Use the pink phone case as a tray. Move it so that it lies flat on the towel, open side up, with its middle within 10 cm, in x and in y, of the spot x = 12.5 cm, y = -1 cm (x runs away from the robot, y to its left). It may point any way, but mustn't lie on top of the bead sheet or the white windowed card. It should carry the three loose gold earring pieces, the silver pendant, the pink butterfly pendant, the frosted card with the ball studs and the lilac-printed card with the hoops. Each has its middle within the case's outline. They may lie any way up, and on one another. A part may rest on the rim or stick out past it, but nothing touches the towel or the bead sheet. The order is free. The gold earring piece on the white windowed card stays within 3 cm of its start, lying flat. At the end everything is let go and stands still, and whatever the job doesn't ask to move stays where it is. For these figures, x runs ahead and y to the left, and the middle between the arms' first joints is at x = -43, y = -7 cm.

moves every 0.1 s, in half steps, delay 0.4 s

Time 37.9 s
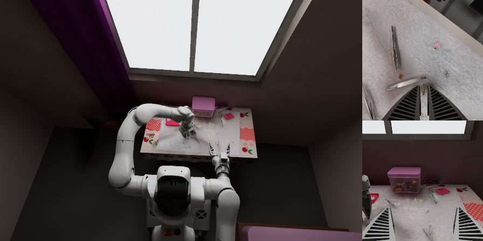C562 R562806366507539592600499493119e532752208 L508845395501600500414501448014e455699363

L498508502
L496506502
L496506502
L496504502
L496504502
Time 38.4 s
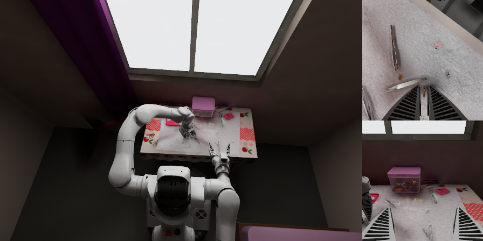C562 R562806366507539592600499493119e532752208 L508847395501600500414501448014e455701363

L496504502
L496504502
L496504502
L496504502
L496504502
L496504502
L496504502
L496504502
L496504502
L496504502
L496504502
L496504502
L496504502
L496506502
L496508502
L496508502
L496510502
L496510502
L496510504
L496510502
L496510502
L496510502
L496510502
L496510502
L496510502
L496510502
L496510502
L496510502
L496510504
L496510504
L496506502
L496502502
L496502502
L496502504
L496502504500502500491
L496504502500502500491
L496504502
L496502502
L496502502
L496502502
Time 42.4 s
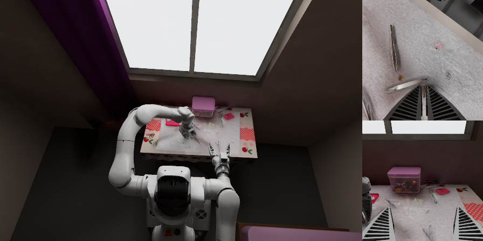C562 R562806366507539592600499493119e532752208 L508847395501600500414501449004e455701363

L496498502
L496494502
L496486504
L496478502
L496470502
L498466504
L500476500
L502490498
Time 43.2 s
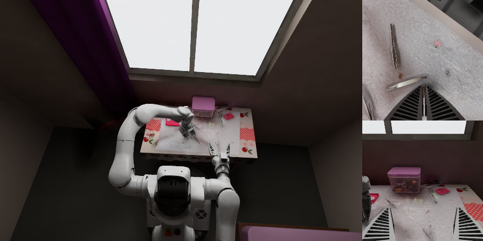C562 R562806366507539592600499493119e532752208 L507845396500600501414501449004e455700363

L502496494
L504498494
L504498496
L504498496
L502498496
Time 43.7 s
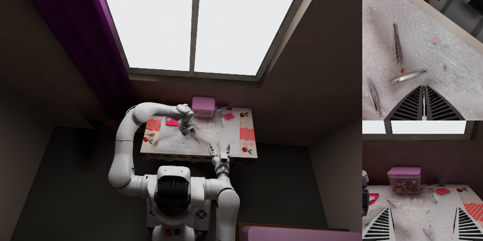C562 R562806366507539592600499493119e532752208 L507841397500600501414501449004e453697363

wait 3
L492486508
L483474519500504500500
L468472540
L455478559502504500500
L455486557
L455494555502504500500
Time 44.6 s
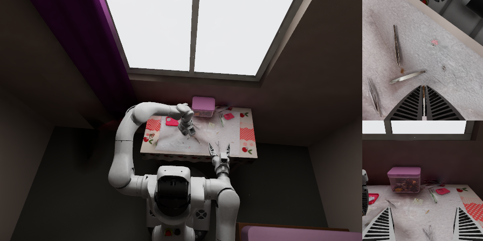C562 R562806366507539592600499493119e532752208 L506839397501600500413500450004e452696363

L449500559
L449502555
L451512553500502502500
L455518551
L458522542500504502500e489540511
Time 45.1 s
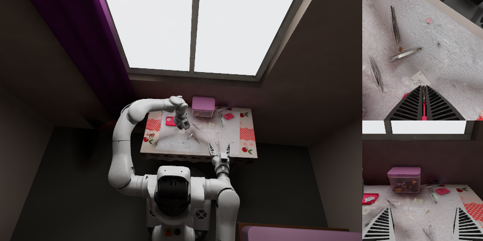C562 R562806366507539592600499493119e532752208 L496835410501600500412501453004e447697364

L471516526e488528509
L479520517
L481522517500502500500
L483522517
L487518513
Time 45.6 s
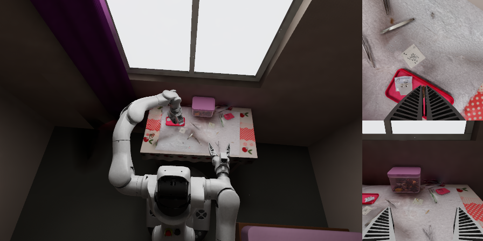C562 R562806366507539592600499493119e532752208 L487838421501600500411501455004e445703366

L490516509500504502500
L492516506
L492516504
L490514505502504500500
L492514504
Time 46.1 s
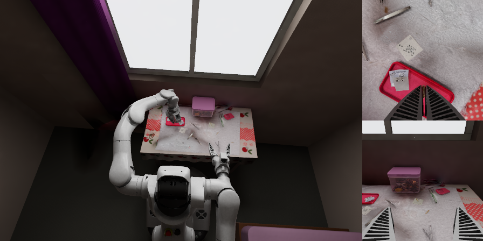C562 R562806366507539592600499493119e532752208 L484841424501600500410501456004e445708367

L492516502
L494512502
L494508502
L496504502
L494504504
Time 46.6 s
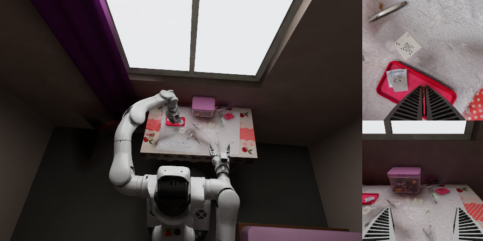C562 R562806366507539592600499493119e532752208 L484844424501600500409502458004e446710367

L494504504
L494504502
hold
hold
hold
hold
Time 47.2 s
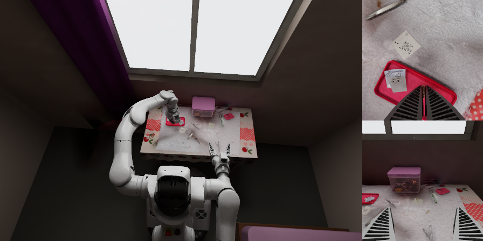C562 R562806366507539592600499493119e532752208 L483845425501600501409501458004e446711367

R476506499496488498460 L500500502500498500509
R452512501492476498460 L500500500500498500509
R438524502492472498460 L498488500500500500507
R436532504494476498460 L498478496
R440540503494480498460 L496472498
R440542503494480498481 L487462489
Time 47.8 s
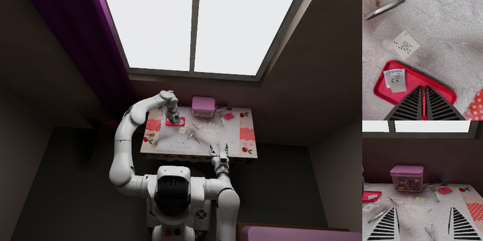C562 R558808366500542591600498501075e535753208 L483845425501600501409501458010e445710367

R440544501494478498500 L477450481
R442544501494478498500 L475446479
R444544503494478498500 L468448474500498500518
R444546503494478496500 L460450466500498500518
R444546503494480496500 L458452464500498498511
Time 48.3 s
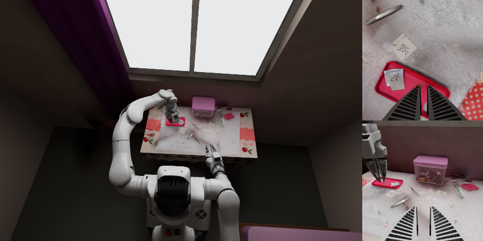C562 R543817366484547587598498520024e544759209 L480838422500600500409500459012e441703366

R446546503494480498500 L456456462
R450546503494478498500 L452462459
R452546503494478496500 L452464461
R462540504494480496500 L454468463
R476530505494482498500 L458476466e440474473
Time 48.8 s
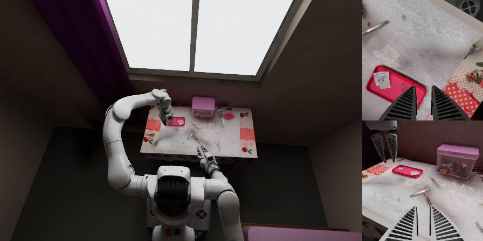C562 R529828366469552580593498537024e553767215 L471828412501600499409500459029e429690363

R484522505496486498500 L466480472e447484477
R490518505498488498500 L473486476
R492514502498492500500 L479488483
R496506502 L481494487
L485498491
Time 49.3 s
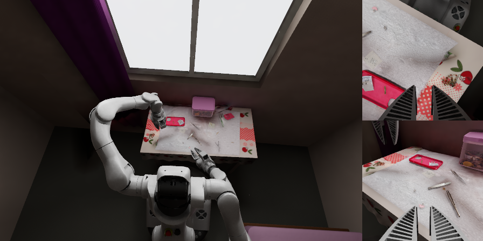C562 R520837366458557571586499552024e560774222 L460822403501600500409501459029e416681357

L487502491
L490502493
L492500494
L492500496
L492500496
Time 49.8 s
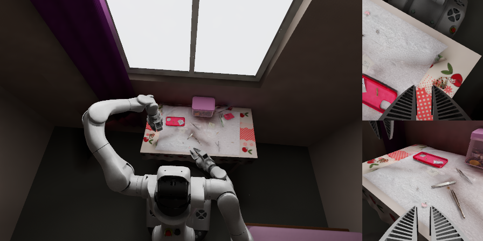C562 R519839366455557569584500555024e562776224 L455821398501600500409501459029e411679354

L492500494
L494500496
hold
hold
hold
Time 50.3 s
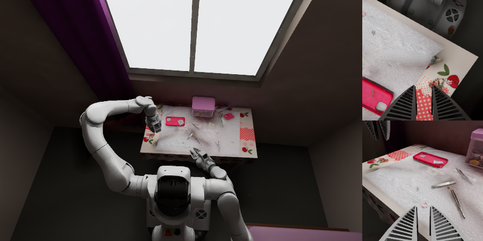C562 R519839366455557569584500555024e562776224 L453822397501600500409501459029e409679353

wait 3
R489504517
R482508531500498500500
R486504527
R491506525
R487508521
R489508523
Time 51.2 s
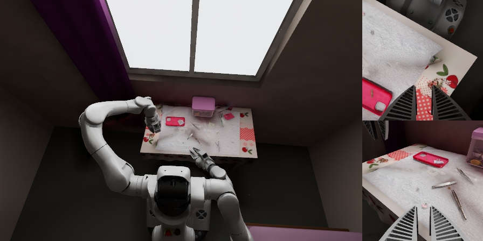C562 R517840369455558568583501555024e562778226 L453822397501600500409501459029e408679352

R495504514
R497506510
R494508508500498498500
R494508508
R498508506
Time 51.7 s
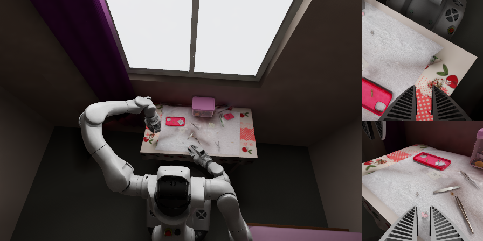C562 R515842374454557568583500556024e562783232 L453822397501600500409501459029e408679352

R498510502
R498508500
R498504500
R498504500
R498504500
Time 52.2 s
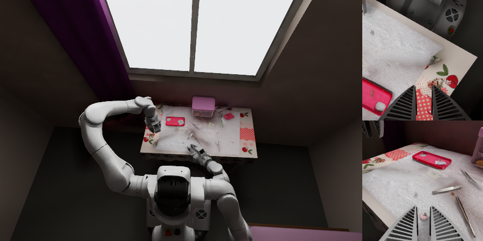C562 R514844375454558567583500556024e562784234 L453822397501600500409501459029e408679352

R498504500
R498504498
R498504498
R500504498
R500504498
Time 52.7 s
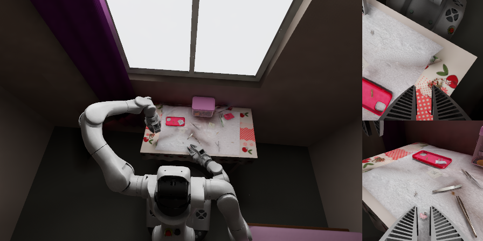C562 R514845375454558568583500556024e562784234 L453822397501600500409501459029e408679352

R498504498
R500504498
R500504498
R500504498
R500504498
R500504498
R500504498
R500504498
R500504498
R500504498
R500502498
hold
R500502498500500500484
R500502498500500500484
R498502498500500500495
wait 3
R500496498
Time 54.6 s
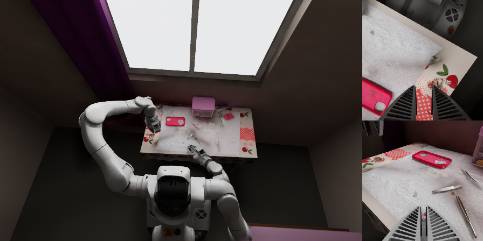C562 R514845375454557568583499556009e562784234 L452822397501600500409501459029e408679352

R500492496
R502484494
R506478494
R511472487
R515468479
R509478483
R501492490
R500498498
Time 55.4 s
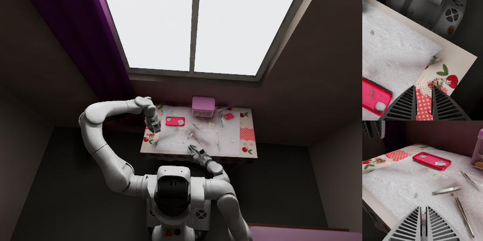C562 R515841374454557568583499556009e562783232 L452822397501600500409501459029e408679352

hold
R500496500
R500496500
hold
hold
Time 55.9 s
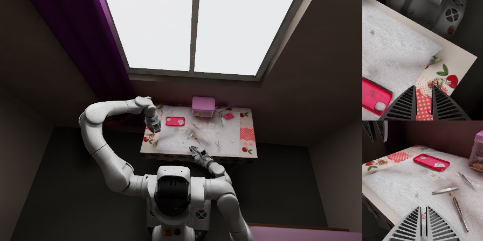C562 R516839372454558568583499556009e561782231 L452822397501600500409501459029e408679352

hold
R489486515500508500500
R478476529500514500500
R467474548502516500500
R463478562502514500500
R462478566502514500500
R464480570502514498500
R460484568502512500500
R460488570502512500500
R477490547502508500500
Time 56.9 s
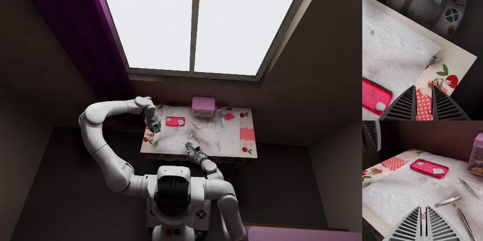C562 R507835381462558572589500546009e554788238 L452822397501600500409501459029e408679352

R475492548502510500500
R467498556502512498500
R454494565502512500500
R475492546502508500500
R472494544502508500500
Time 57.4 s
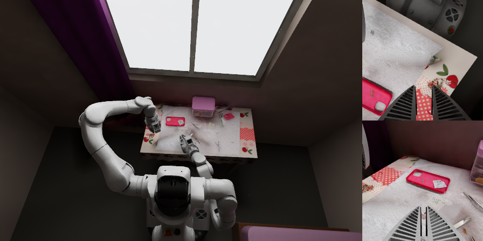C562 R499833393469558575592500538009e542795250 L452822397501600500409501459029e408679352

R465502554500512498500
R452500563500512500500
R470494544502508500500
R470498544502508500500
R463506552502510500500
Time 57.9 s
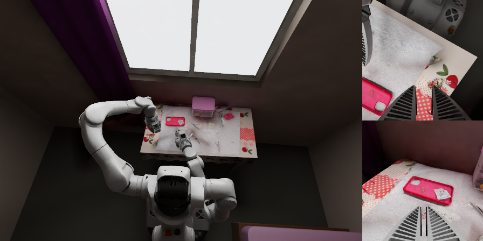C562 R490834405476558578595499530009e530796260 L452822397501600500409501459029e408679352

R455504557502510502500
R468496542502508500500
R476498533502508500500
R478504531502510500500e486496527
R480506529502510500500e492498529
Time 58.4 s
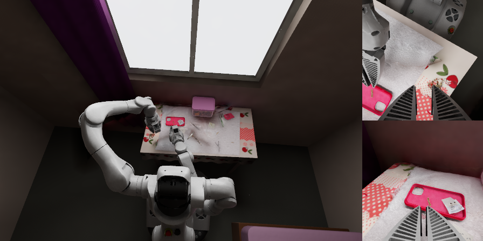C562 R481837416482558579598500522009e519794269 L452822397501600500409501459029e408679352

R482502527502506500500
R485504519502506500500
R489504515502508500500
R491504511502508500500e501502516
R491502511502508500500e509506518
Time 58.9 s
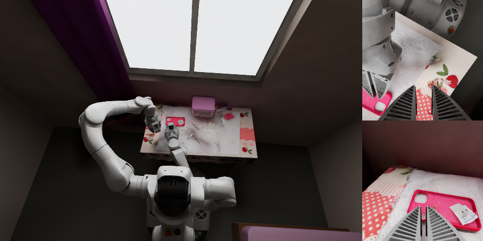C562 R477840422489558580599500514009e514792274 L452822397501600500409501459029e408679352

R497498512
R497500510
R496502506
R496504504e521512515
R498500504e519512515
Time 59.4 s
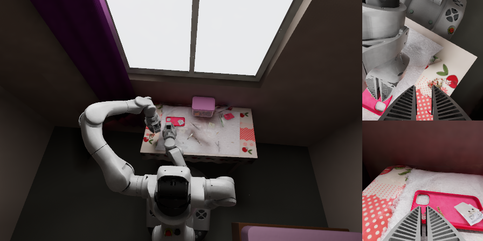C562 R475842424494558581600500508009e513792277 L452822397501600500409501459029e408679352

R502496508
R500496506
R498496504
R498494504
R498494504
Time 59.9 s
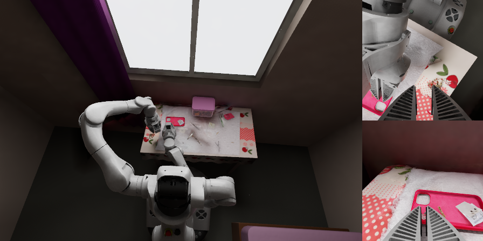C562 R475843424494558581600500508009e515793279 L452822397501600500409501459029e408679352

R498496502
hold
hold
hold
R500498502500502500509
R500500500500502500509
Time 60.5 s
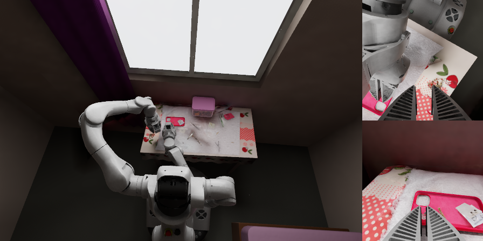C562 R475843424494558581600500508009e515793279 L452822397501600500409501459029e408679352

R500498500500500500506
hold
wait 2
R504486496
R506470492
R516462469504498502500
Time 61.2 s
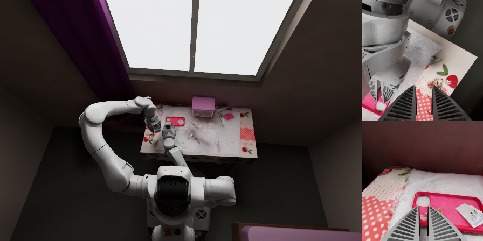C562 R475842424494558582600500507015e515793278 L452822397501600500409501459029e408679352

R527466448506496502500e549520451
R531482446504496500500e555520451
R533492444504496500500
R534498434504494500500
R536500426504494502500
R523504451
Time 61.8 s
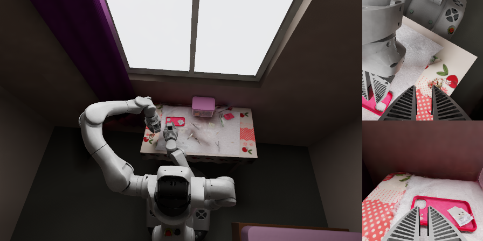C562 R479833418492554584600500509015e521795272 L452822397501600500409501459029e408679352

R523508451502496502500
R529504442506496502500
R540510430506496500500
R527510452
R527512452502496500500
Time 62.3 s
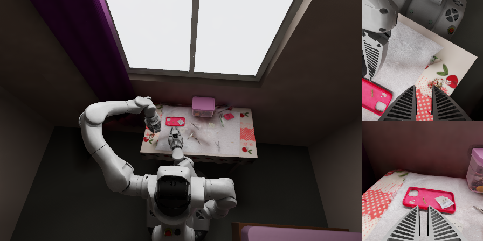C562 R486831405488550586599500513015e534796258 L452822397501600500409501459029e408679352

R533510444506496502500
R540516430506496502500
R525514450
R523516453502496500500
R527512452504496500500
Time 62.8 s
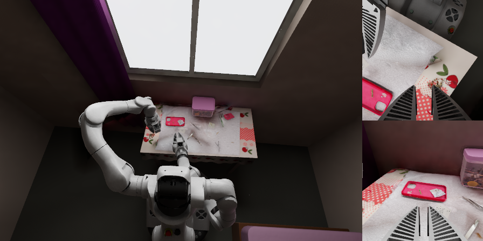C562 R493832393485545588599500517015e546792245 L452822397501600500409501459029e408679352

R529516448504496500500e537460452
R524514457e526464460
R516514467
R513514475502498500500
R511514479504496502500
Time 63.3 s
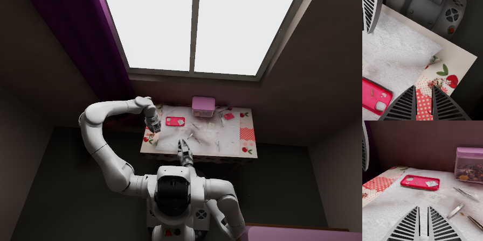C562 R500834382482541589598500520015e558785233 L452822397501600500409501459029e408679352

R511516479
R509514483
R507512486500500500500
R507510488502498500500
R507510488
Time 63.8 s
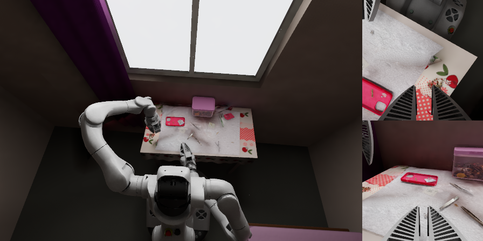C562 R503837376480539590598500522015e563780228 L452822397501600500409501459029e408679352

R507510490
R507508490500500502500
R506506494
R504506494
R502504496
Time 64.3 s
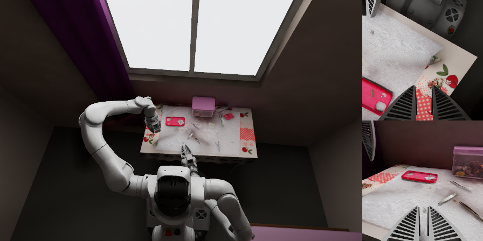C562 R504839374479538590597499523015e565778227 L452822397501600500409501459029e408679352

R502504498
R502504498
R502504498
hold
hold
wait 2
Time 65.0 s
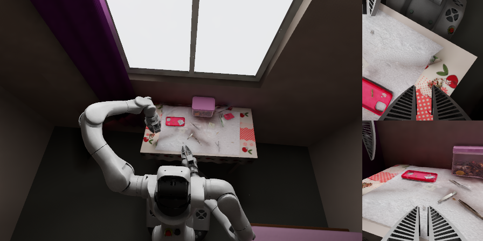C562 R505839373479538590597500523015e565778227 L452822397501600500409501459029e408679352

R497504520500498500500
R492508537500496500500
R496504534
R498502530502496498500
R496506530
R496506530
R497502520502498500500
R495504514
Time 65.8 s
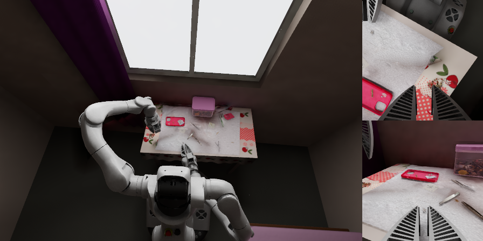C562 R504841377476538589597500526015e565781230 L452822397501600500409501459029e408679352

R497504514500496500500
R497504514
R501502512
R498504506
R498504504
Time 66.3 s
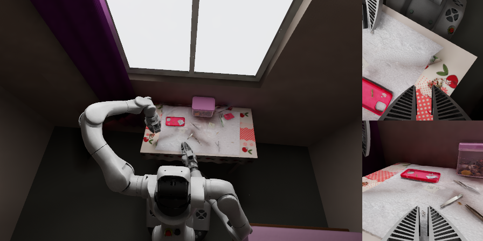C562 R503843382474538589596500528015e564784234 L452822397501600500409501459029e408679352

R498504504
R496502504
R496502504
R496504502
R498504500
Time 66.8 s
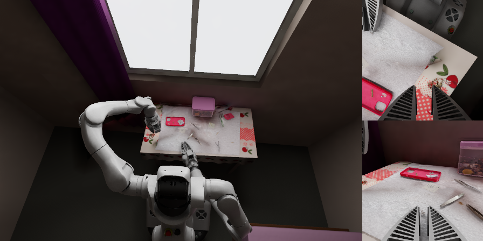C562 R503844383474538589596500528015e565785235 L452822397501600500409501459029e408679352

R498504500
R498502500
R496502500
R496504500
hold
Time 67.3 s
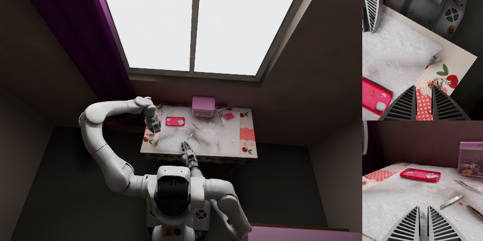C562 R503844383474538589596500528015e564785235 L452822397501600500409501459029e408679352

hold
hold
R500502498500498500485
R500502498500498500485
hold
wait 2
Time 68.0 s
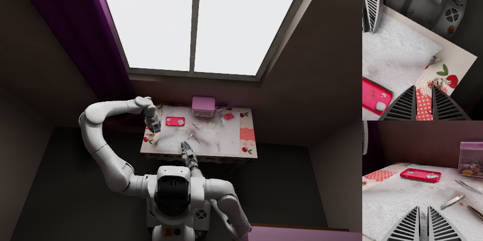C562 R503844383474537589596500528004e564785235 L452822397501600500409501459029e408679352

hold
R500498500
R500494500
R502486496
R502476494
R505468484
R511466475
R507478482
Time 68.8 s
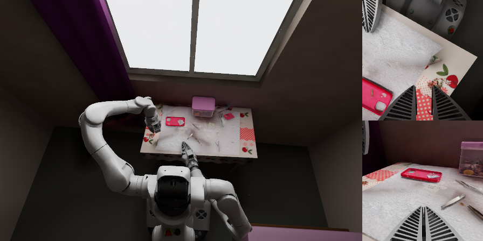C562 R503844383473538589596500529002e565784235 L452822397501600500409501459029e408679352

R502490492
R502496500
R502494500
R502494500
R502496502
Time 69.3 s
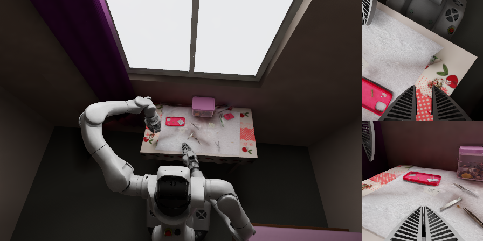C562 R504839379473538588596500529002e567782232 L452822397501600500409501459029e408679352

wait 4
R495486514
R490474529500502500499
R479472553500504500499
R472476566
R477480557502502500499
R475484560502504502499
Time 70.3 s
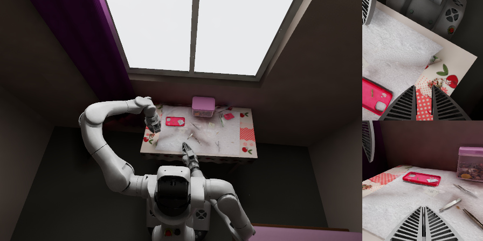C562 R504837381474538589596500528002e566783234 L452822397501600500409501459029e408679352

R472492566
R477490559
R475492560502502500499
R470496564
R475494560
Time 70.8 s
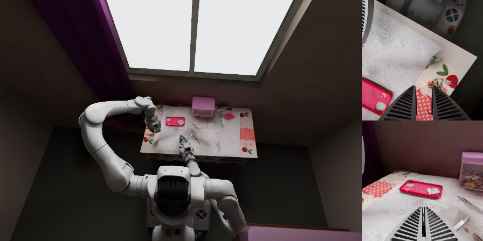C562 R498834395477538589597500525002e558791243 L452822397501600500409501459029e408679352

R475496560500502500499e455518553
R468502564e447518557
R469498556500502502499
R471502558
R473508560500502500499
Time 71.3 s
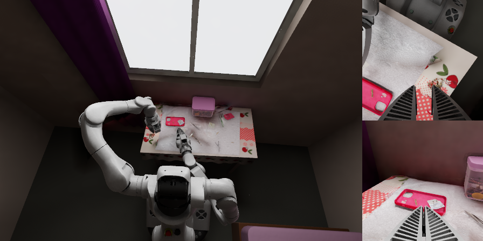C562 R493834409479538590597499523002e550797256 L452822397501600500409501459029e408679352

R475504558
R479506545502502500499
R482508535
R484508527
R487504523502502502499
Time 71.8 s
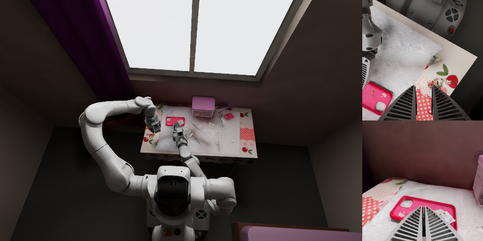C562 R488837423480539590598500521002e541799267 L452822397501600500409501459029e408679352

R489506517
R489506511
R490504509
R490504509500502500499
R492502506
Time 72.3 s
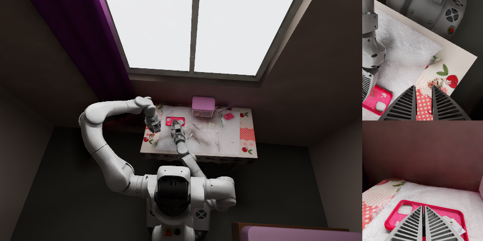C562 R486840429482538591598500519002e537800273 L452822397501600500409501459029e408679352

R492502504
R494504504
R494502504
R494498504
R494496502
